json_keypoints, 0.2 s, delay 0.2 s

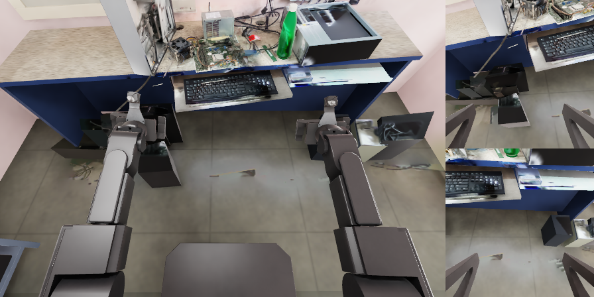R 608 -271 90, 83 -9 -55, -3 -99 12, 99. L 614 276 106, 86 10 -51, 2 -99 -16, 100. Base. Camera 217 25 603, 50 0 -87, 0 -100 0
{"right": {"points": [508.3, -259.9, 156.0, 610.3, -211.9, 83.6, 606.2, -330.0, 97.4]}, "left": {"points": [510.9, 264.8, 166.7, 614.7, 217.2, 96.3, 612.8, 335.3, 115.4]}, "base": [0.0, 0.0, 0.000]}

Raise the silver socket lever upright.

{"right": {"points": [508.3, -259.9, 155.9, 610.3, -211.9, 83.6, 606.3, -330.0, 97.4]}, "left": {"points": [510.9, 264.8, 166.6, 614.6, 217.6, 96.4, 612.8, 334.9, 115.3]}, "base": [17.7, -9.0, 0.024]}
